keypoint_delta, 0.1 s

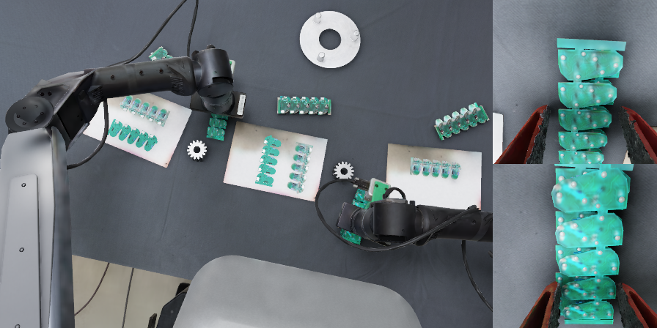R 230 898 5, 0 100 0, 93 0 -36, 36. L -58 906 253, 0 100 0, 99 0 -16, 49. Camera 919, 0 99 15, 100 0 0

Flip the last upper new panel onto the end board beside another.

R500500500510500496490500504 L500495500504500500495500501
